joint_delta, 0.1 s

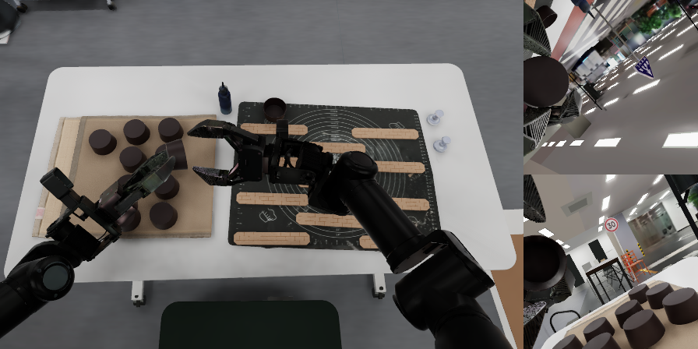R joints -39 -15 45 -54 -152 54 -18, 477 134 182, 15 98 -9, -49 -1 -87, 84. L joints -14 58 -54 -93 100 -18 -44, 464 159 189, 64 -75 19, -60 -32 73, 57. Camera 152 -1 854, 38 -3 -93, -2 -100 2

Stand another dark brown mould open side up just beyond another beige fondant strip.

R504506502489502489496468 L493487496503491502509490
